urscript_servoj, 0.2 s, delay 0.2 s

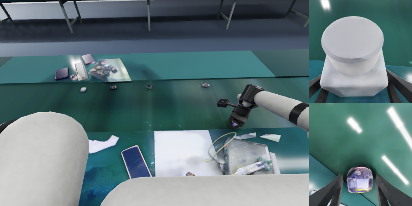R joints -31 40 -40 -76 -8 51 -54, 514 -331 12, 1 1 -100, 76 -65 0, 45. L joints -1 74 -34 -74 75 -23 -11, 450 544 35, 86 8 -50, 9 -100 0, 75. Torso joints 640. Base. Camera 63 58 630, 70 0 -71, -1 -100 -2
servoj([-0.5470, 0.7066, -0.7055, -1.3215, -0.1410, 0.8969, -0.9504]) # right
rq_move(128) # right
servoj([-0.0167, 1.2865, -0.5987, -1.2915, 1.3041, -0.4011, -0.1939]) # left
rq_move(43) # left
set_torso([0.640])
set_base([0.000, 0.000, 0.0000])

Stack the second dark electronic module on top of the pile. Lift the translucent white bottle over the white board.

servoj([-0.5466, 0.7063, -0.7035, -1.3184, -0.1428, 0.8917, -0.9524]) # right
rq_move(134) # right
servoj([-0.0167, 1.2865, -0.5984, -1.2915, 1.3004, -0.4011, -0.1939]) # left
rq_move(50) # left
